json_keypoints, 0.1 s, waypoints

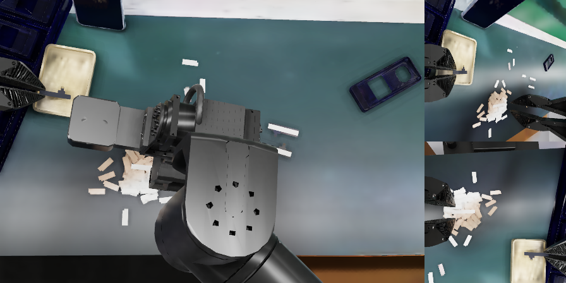R 274 -177 50, 2 23 -97, 99 -11 0, 17. L 369 -11 50, -2 -76 -65, -100 3 0, 5. Camera 156 -209 850, 18 -5 -98, 1 -100 5
{"right": {"points": [271.1, -204.9, 166.9, 255.5, -175.1, 50.2, 292.2, -179.2, 50.1]}, "left": {"points": [371.2, 80.3, 127.0, 356.2, -10.9, 49.5, 381.1, -11.7, 49.6]}}

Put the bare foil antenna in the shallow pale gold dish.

{"right": {"points": [252.9, -270.8, 145.9, 236.3, -255.7, 26.5, 272.3, -267.9, 26.0]}, "left": {"points": [371.2, 80.4, 126.8, 358.6, -11.1, 49.5, 378.5, -11.7, 49.6]}}
